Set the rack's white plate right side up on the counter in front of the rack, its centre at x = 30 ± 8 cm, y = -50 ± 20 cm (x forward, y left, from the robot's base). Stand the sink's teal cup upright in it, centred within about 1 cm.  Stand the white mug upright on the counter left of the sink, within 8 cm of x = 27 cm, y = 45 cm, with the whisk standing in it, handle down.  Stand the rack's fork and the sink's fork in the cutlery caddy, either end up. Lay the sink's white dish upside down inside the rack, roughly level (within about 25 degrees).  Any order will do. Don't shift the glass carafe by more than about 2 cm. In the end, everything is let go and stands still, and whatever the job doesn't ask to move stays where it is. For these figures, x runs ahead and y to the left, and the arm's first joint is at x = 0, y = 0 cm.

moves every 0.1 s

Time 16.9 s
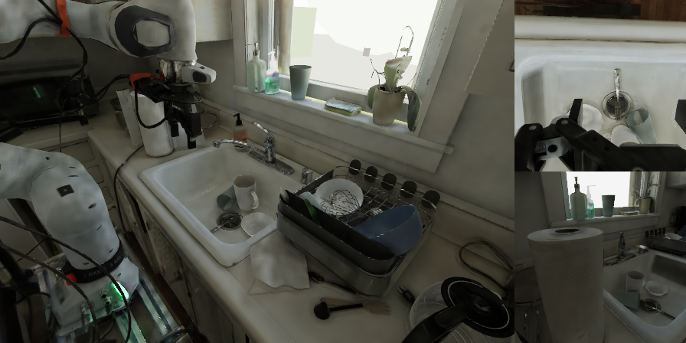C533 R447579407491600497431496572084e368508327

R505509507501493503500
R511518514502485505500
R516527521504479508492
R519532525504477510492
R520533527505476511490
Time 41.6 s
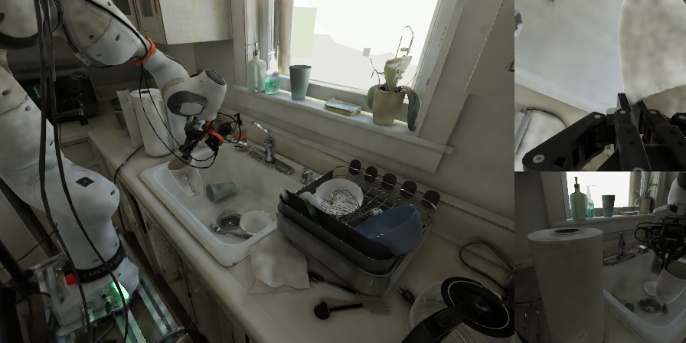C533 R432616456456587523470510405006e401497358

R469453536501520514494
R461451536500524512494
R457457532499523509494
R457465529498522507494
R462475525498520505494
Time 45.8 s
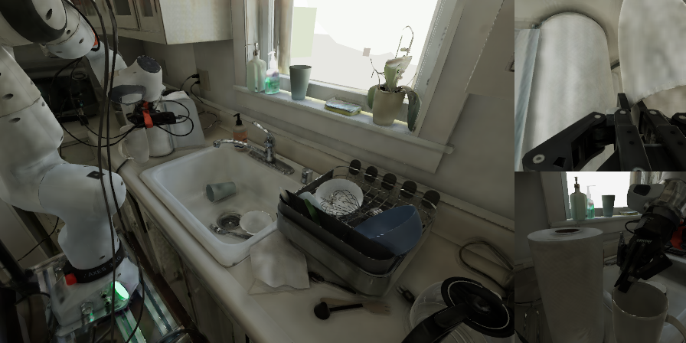C533 R379602496458578547419492441006e395497365

R500512498
R500512499
R501513498
R501512498
R501512498
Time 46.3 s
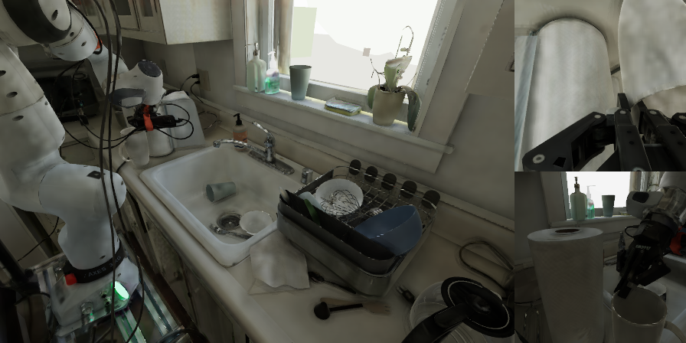C533 R379606496458578546419491442006e395497367

R501511498
R501510498
R501507497
R501505497
R501503497
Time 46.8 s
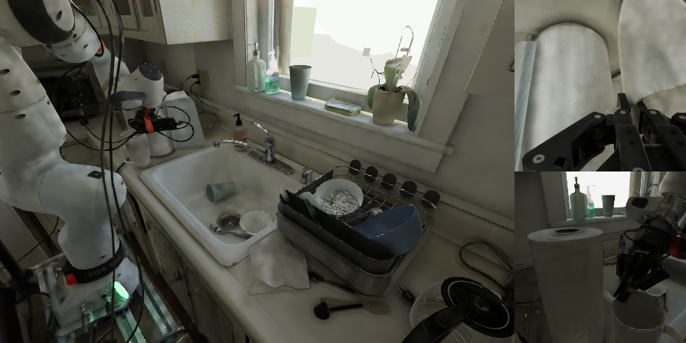C533 R379608496458578546419491442006e395498369

R501502498
R501502497
R501502497
R501502497500500500520
R501502497500500500520
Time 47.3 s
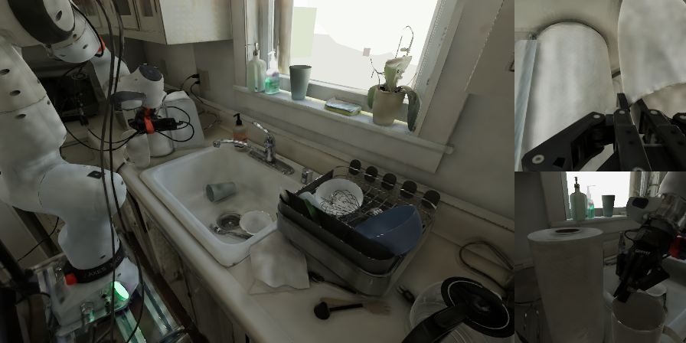C533 R379608496458578547419491441007e395498369

R501502497500500500518
R501502497500499499509
R501502497
R501502497
R501502497
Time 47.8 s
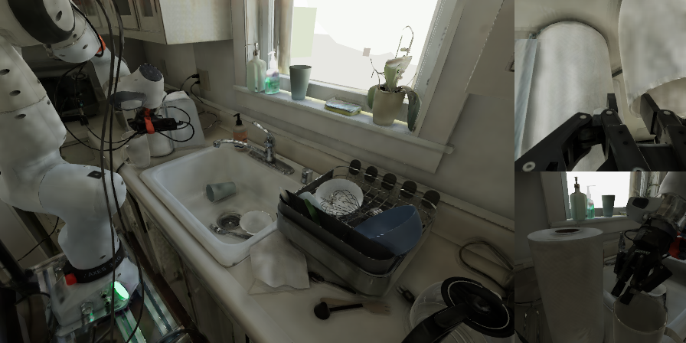C533 R379608496457577547420492441026e395498369

R501502497
R501502497
R501502497
R501501498
hold
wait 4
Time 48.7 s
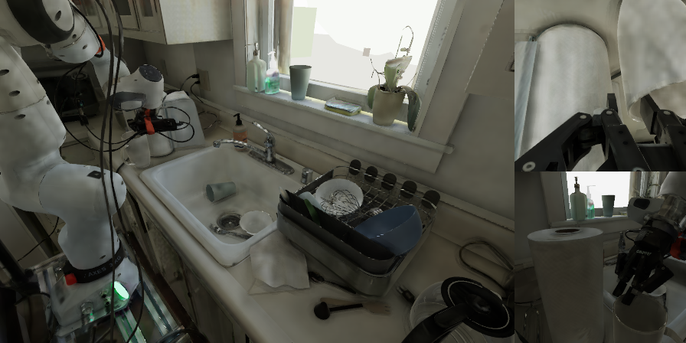C533 R379608496458578547420492441026e395498368

hold
R509483491
R518465481
R528469472498501499500
R533478465497501499500
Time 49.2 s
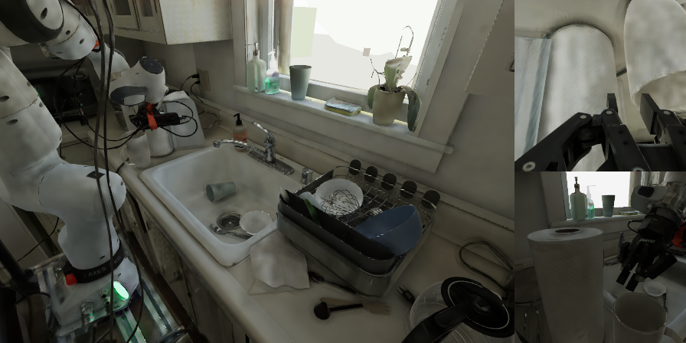C533 R385602492460579547420495440025e395497362

R526491468497501499500
R525507470496501499500
R525518473495500498500
R528524473494499497500
R521519481496499498500
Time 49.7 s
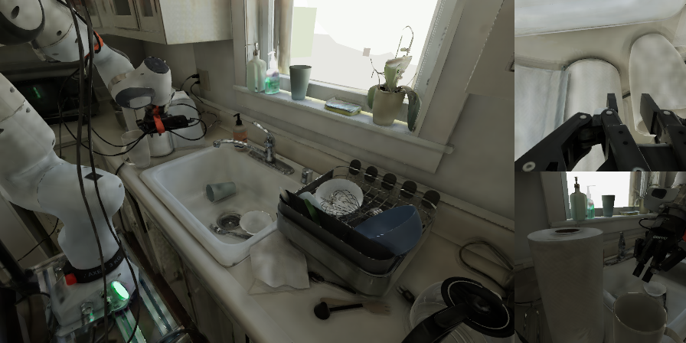C533 R397605482465582545419497442025e394497355

R522518481496498497500
R524519480497497496500
R529523477496496495500
R525519481497497496500
R526520480497496495500
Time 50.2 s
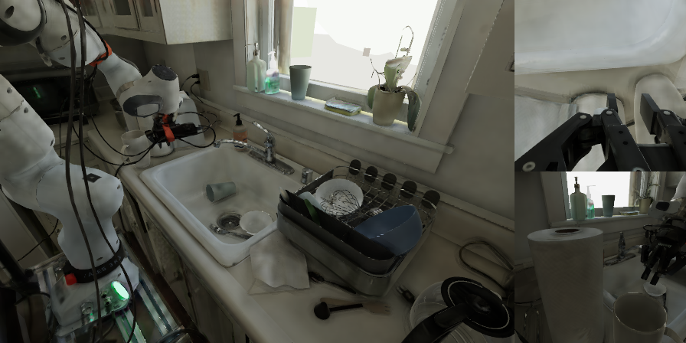C533 R406613475469586540420500440025e395497355

R527522479496494494500
R530525477496493492500
R524520483497495494500
R525521483496494493500
R527524482496493492500
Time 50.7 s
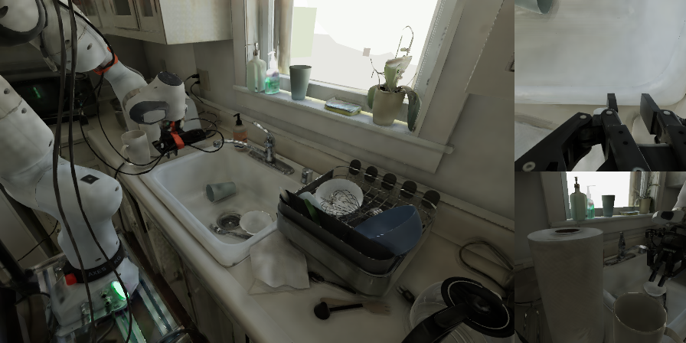C533 R415620466475591534425504434025e395497355

R528525482496493492500
R530528480495492491500
R532529479494490490500
R531529479494490490500
R532530478494489490500
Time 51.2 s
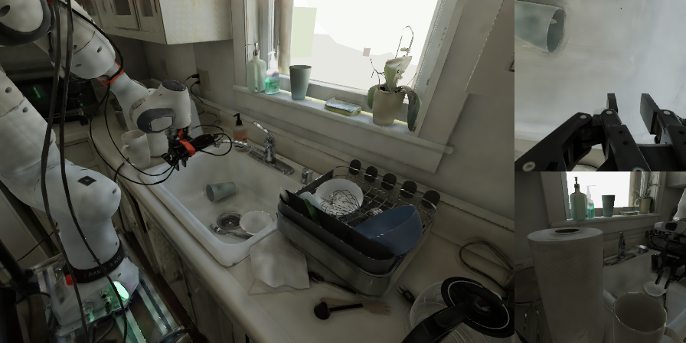C533 R425629457483595525434508425025e396497358

R533531477494489490500
R532530478495490490500
R533532479495490491500
R533533479495490491500
R531531481495491493500
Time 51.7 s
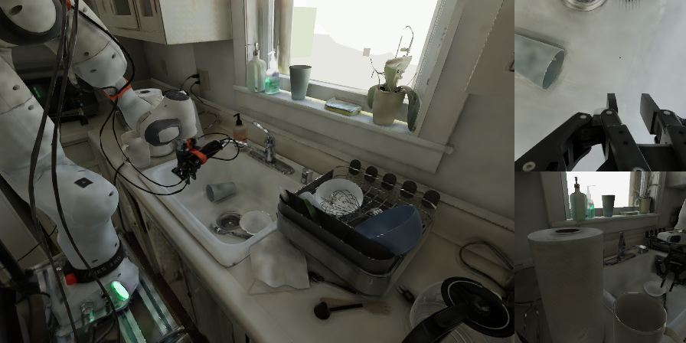C533 R436639448493598518446511416025e399497363

R533532481494491494500
R534534481494491494500
R536536481494491494500
R527529487496494496500
R527530488496495498500
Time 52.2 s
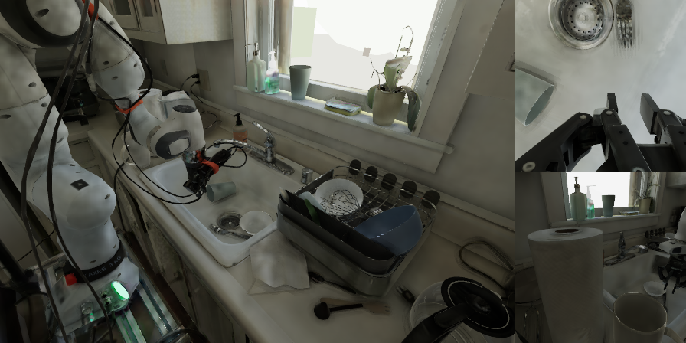C533 R446649440499599511456510410025e406498371

R530532488496494498500
R535535487495494498500
R531530490496495499500
R533533492495496500500
R535535493495496500500
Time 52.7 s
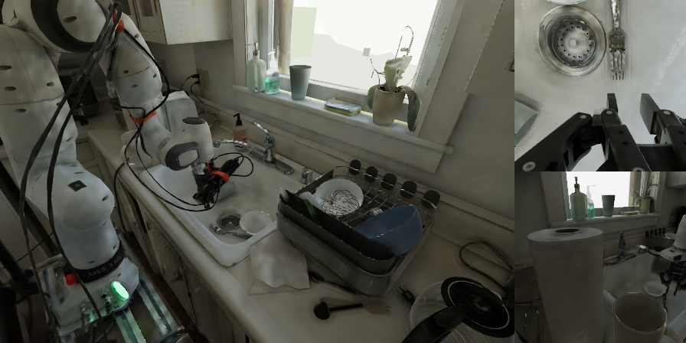C533 R454658434501600506463506407025e413501379

R537537493495496500500
R532533495496497500500
R530531496497497500500
R527528497497497501500
R525526498497498501500
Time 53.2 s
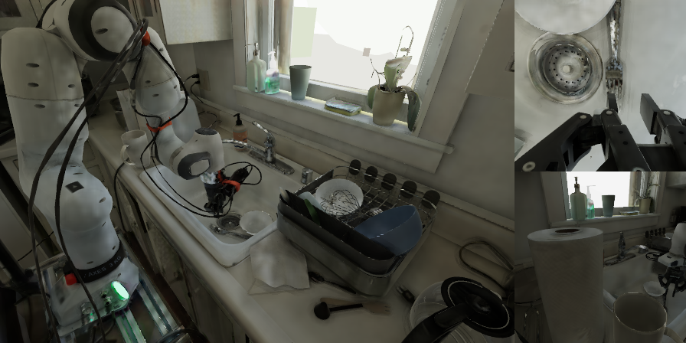C533 R462666431501600502467503406025e421506386

R523523498498498501500
R520521499
R518518499498499500500
R516517500
R515515500
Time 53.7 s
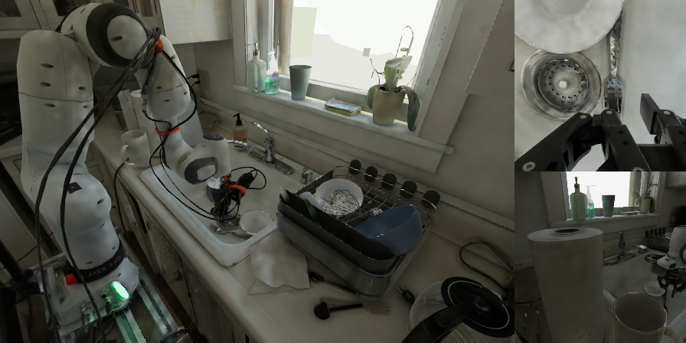C533 R467671430501600501469501405025e425509390

R514515500499499500500
R514515499
R513513499
R511511500
R510509501
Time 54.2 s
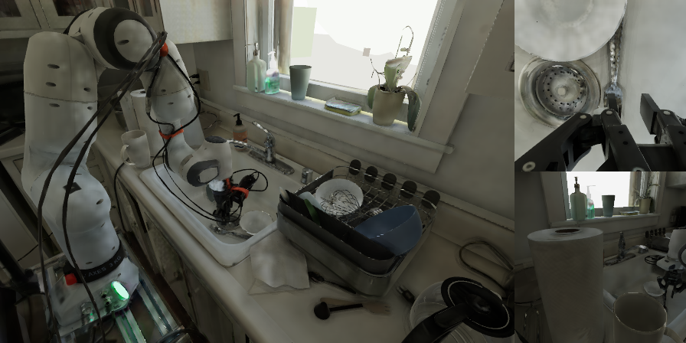C533 R468673429501600500470501405025e427511391

R509508501
R508508501
R508508501
R507507501
R505506501
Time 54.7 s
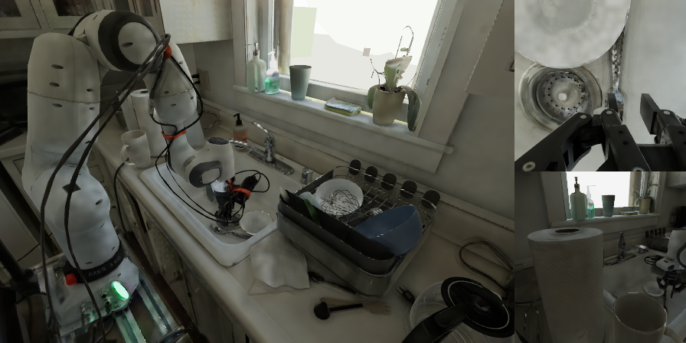C533 R470674429501600500470500405025e429512392

R502504501
hold
R498499502
R498498501
R498498501
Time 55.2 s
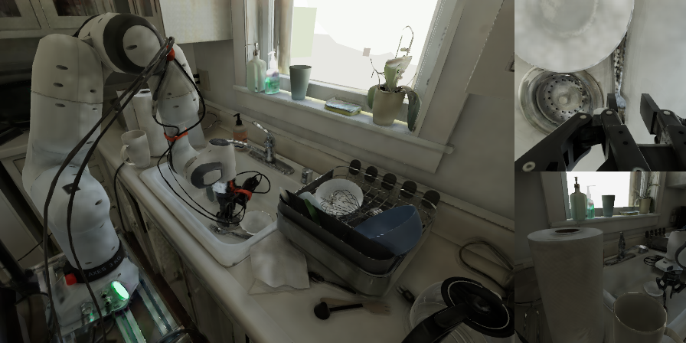C533 R471675429501600500470500405025e430513393

R499498500
R499498500
R499498499
R499498499
R499498499
R499498500
R499508501500500501500
R499518502
R499528502
R500537501500500502500
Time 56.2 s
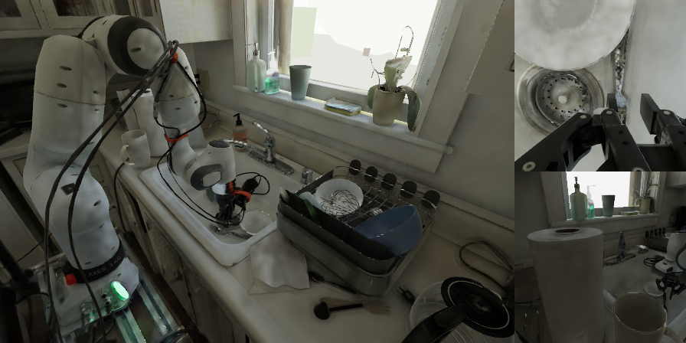C533 R470678430500600500470500405025e432515394

R501538502
R503535502
R504528502
R503523503
R502518503
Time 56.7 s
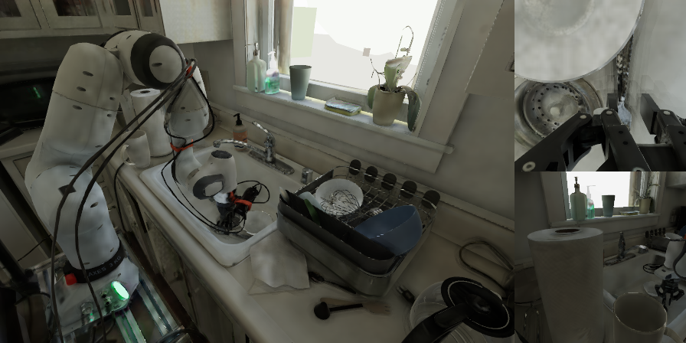C533 R470686429499600500470500405025e438521398

R502515503
R502512502
R502510502
R502508501
R502507501
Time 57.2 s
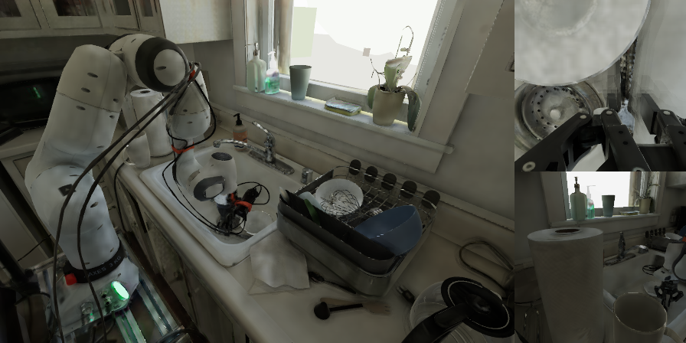C533 R470688430499600500470500405025e439523399

R502507501
R502507501
R501507501499500500475
R501505501499501500475
R500503501500501500478
R500501501500500500488
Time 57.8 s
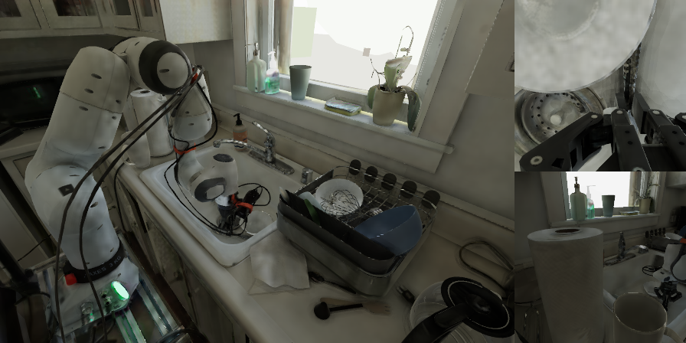C533 R471690430499600500470500405010e440524400

R499501500500500500490
R499501500500500500490
R499501500500500500490
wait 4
R498497499
R498493497
R493489492
R488485487
R483477482
R479469479
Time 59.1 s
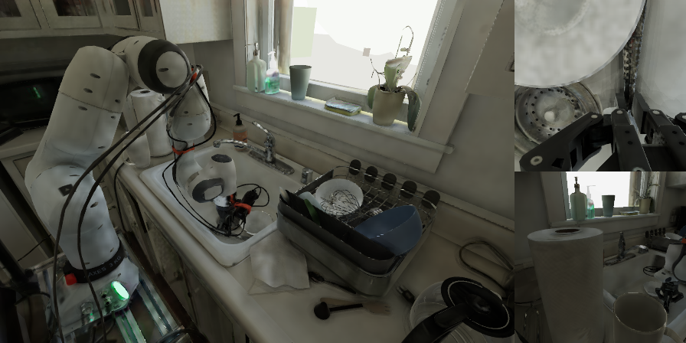C533 R469690428498600500470499405010e438522399

R482450481
R485434485
R489441488
R490454488
R491470488
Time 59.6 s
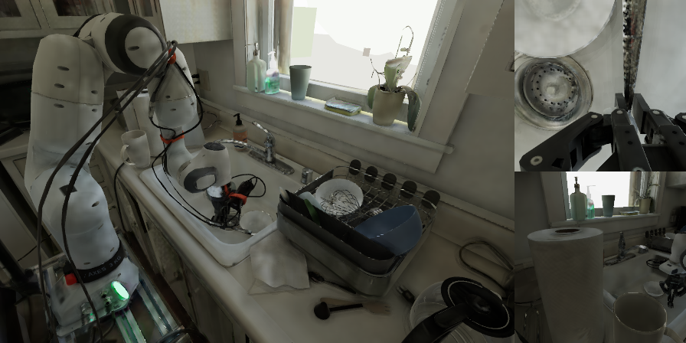C533 R466677426499600501470501404010e430513392

R492482488
R496487492
R501489498
R503492502
R503495504
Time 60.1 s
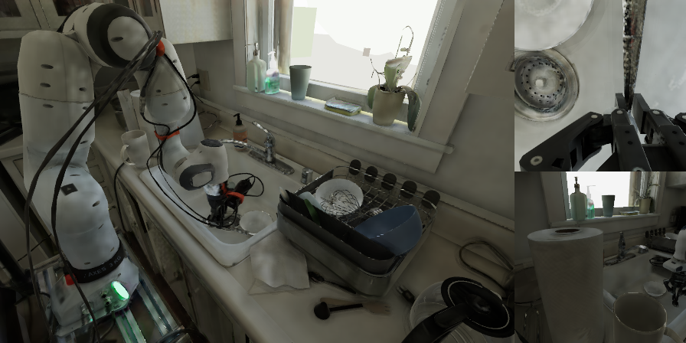C533 R464673423498600500470499405010e427509388

R502498503
R501501502
R501502501
R501502501
R501502501
R501502501
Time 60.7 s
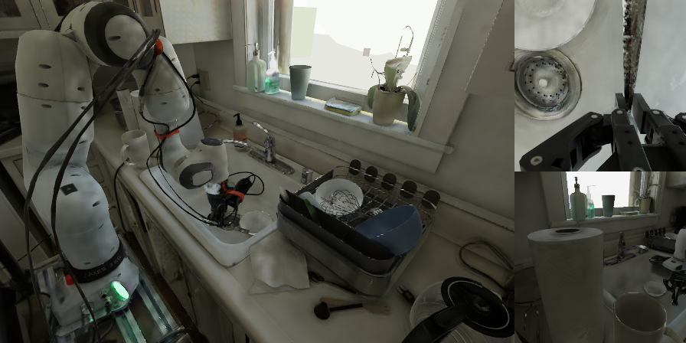C533 R464672423499600500470500405010e426509388

R501502501
R501502501
R501502501
R501502501
R501502501
R505486500503507501490
R509471500506515502490
R513455499509521503490
R515443498511524503490
R514436496511524503490
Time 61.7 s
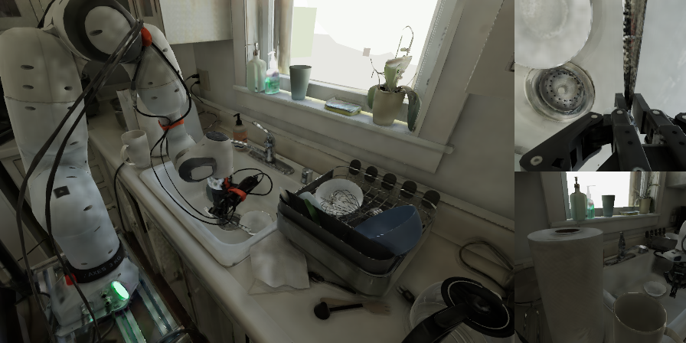C533 R468663424497600508449505414010e422504380

R511435494512524503490
R509436491512523503490
R508438488512523502490
R510440484511523503490
R512441480511524503490
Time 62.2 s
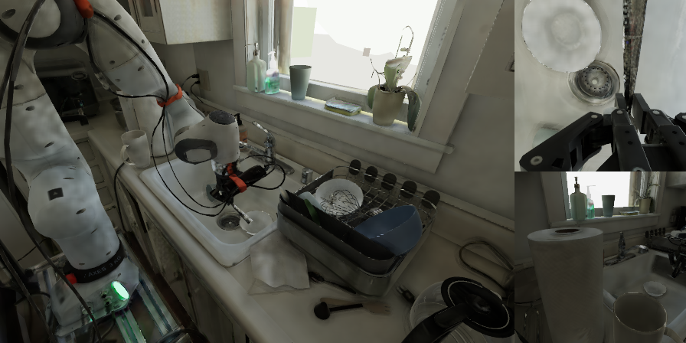C533 R474644424497598520428512432010e409498367

R515442476511525504490
R517442473512525504490
R520441468512524504490
R522440465513524504490
R525440461513524505490
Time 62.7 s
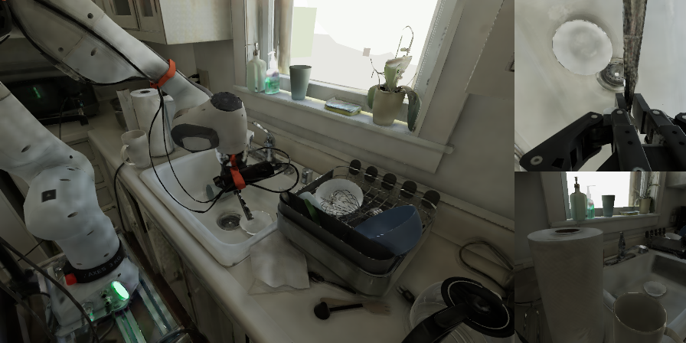C533 R483623413500594534409514462010e393497353

R529440460513523505490
R532440457513522506490
R535441455512521506490
R538443454512521505490
R540444453512520505490
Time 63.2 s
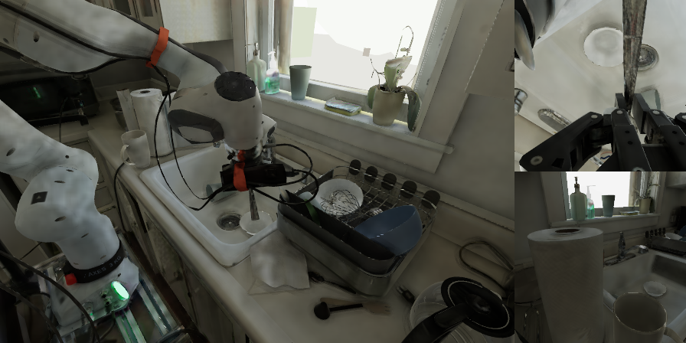C533 R495602396505588548401510491010e384498347

R542448454513520504490
R545451455514520502490
R544458462515519501490
R542466469514517500490
R538474475513514499490
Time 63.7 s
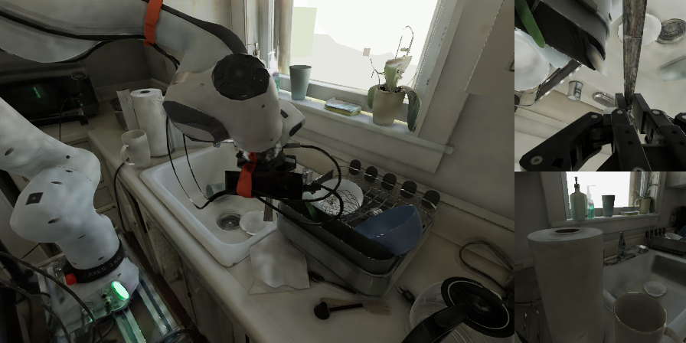C533 R509586380516579559402507517010e384499345

R539478477512513498490
R540480476513513497490
R535483480511511497490
R538484478512511496490
R541484477512511494490
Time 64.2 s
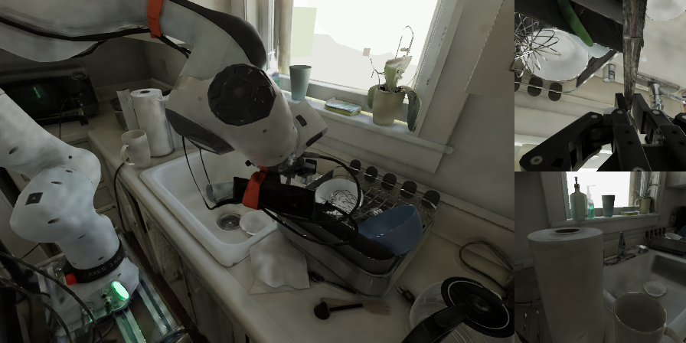C533 R520579372528569567406505535010e389498345

R538486479511509493490
R541488477511510492490
R544488477512512491490
R541489480510511491490
R544490478511512491490
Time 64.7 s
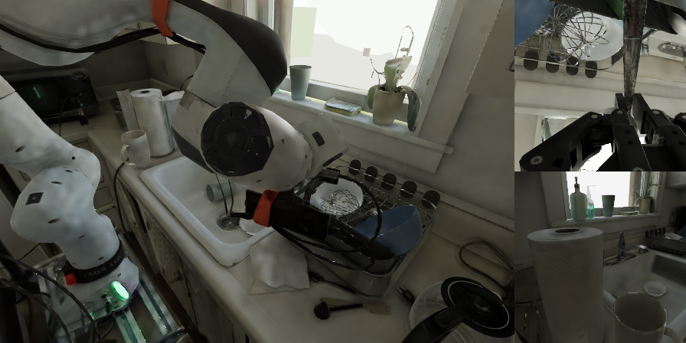C533 R531575365542556572413503549010e395498345

R547490476511513490490
R544492478509512490490
R545493475509512490490
R544493476509512490490
R542493477509512491490
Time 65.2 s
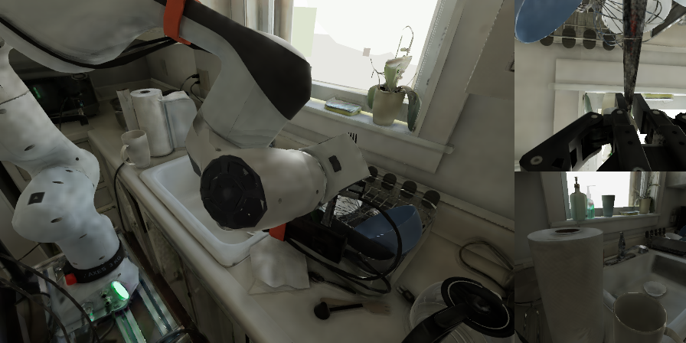C533 R544571358558540571422502562010e403498346

R532495483506508493490
R528496485504507493490
R526495486504506494490
R524495487504506494490
R522496487503506494490
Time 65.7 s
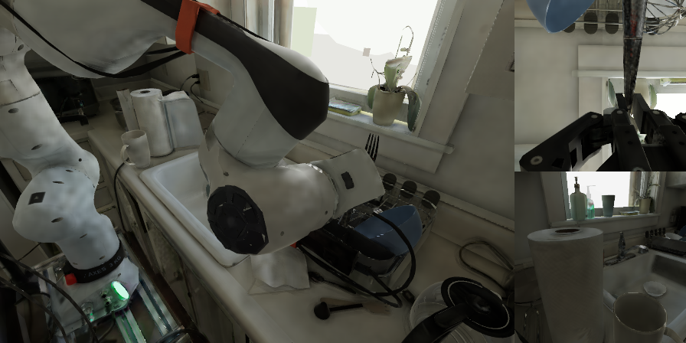C533 R552570354565532569427500569010e409498347

R520497488502505494490
R518498489502505494490
R517498489502504495490
R516498489502504495490
R516498490501504495490
